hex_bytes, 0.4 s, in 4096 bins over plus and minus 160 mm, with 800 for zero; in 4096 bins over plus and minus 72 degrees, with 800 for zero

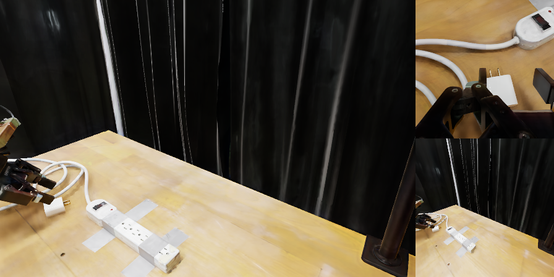R -392 384 505, 65 70 31, 42 2 -91, 58. Camera 451, 0 43 90, 100 0 0

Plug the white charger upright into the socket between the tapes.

7BB7D27C484784D78453D
